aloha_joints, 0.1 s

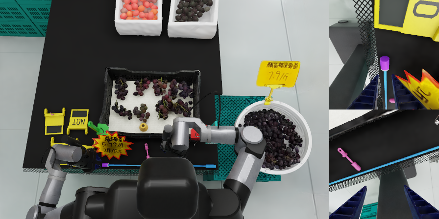R joints -70 -46 69 -119 -79 84 18, 222 -63 171, -12 6 -99, -35 -94 -2, 69. L joints 11 48 3 -112 64 89 -10, 183 318 68, -8 -25 -96, 100 0 -8, 26. Camera 79 -8 1394, 29 -1 -96, 1 -100 2
[0.200, 0.829, 0.052, -1.948, 1.112, 1.545, -0.177, 0.25, -1.221, -0.795, 1.209, -2.070, -1.381, 1.463, 0.310, 0.67]

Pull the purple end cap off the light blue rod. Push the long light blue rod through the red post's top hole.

[0.200, 0.829, 0.052, -1.948, 1.112, 1.545, -0.177, 0.26, -1.098, -0.840, 1.241, -2.152, -1.318, 1.478, 0.558, 0.61]
